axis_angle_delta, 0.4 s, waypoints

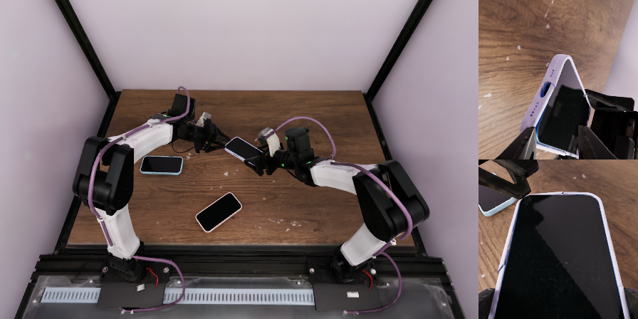R 345 -47 108, 44 76 -48, 78 -59 -22, 75. L 383 52 132, 15 -80 -58, 24 -54 81, 26. Camera -148 4 845, 54 0 -84, 1 -100 1

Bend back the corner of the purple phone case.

right position: -0.1 0.2 0.2; rotation: 0.74 -0.52 0.43 0.6; gripper: 5.8
left position: -0.3 0.1 -0.3; rotation: 0.34 0.94 0.00 0.9; gripper: 2.6
